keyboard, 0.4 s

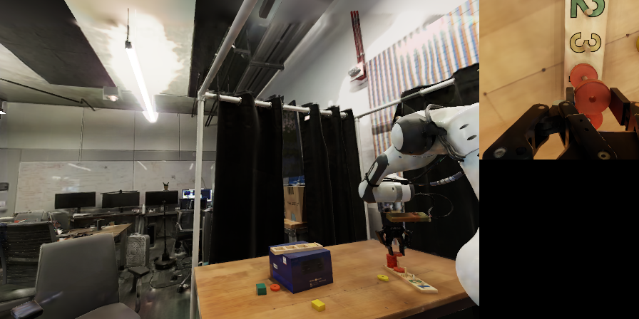R 653 305 872, 0 100 0, -99 0 13, 36. Camera 392, 1 -14 99, 100 4 0

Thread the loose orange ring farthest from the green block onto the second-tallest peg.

> f10 x36
